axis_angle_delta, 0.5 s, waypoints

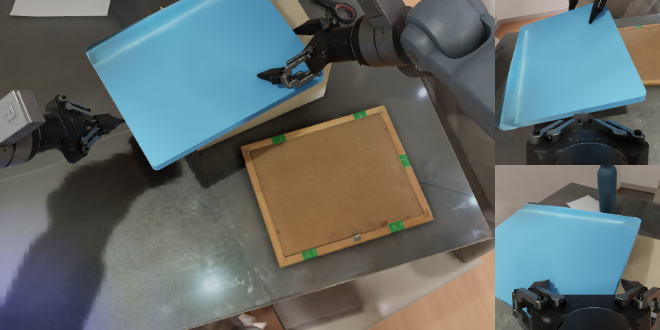R 694 85 189, 25 70 -67, 87 -46 -15, 103. L 562 310 187, 48 -50 -72, -85 -47 -24, 0. Camera 174 93 1028, 37 2 -93, 6 -100 0

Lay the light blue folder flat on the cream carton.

right position: 0.6 0.6 0.1; rotation: 0.69 0.49 0.54 1.8; gripper: 10.0
left position: 3.0 -2.4 0.9; rotation: -0.28 -0.38 -0.88 2.7
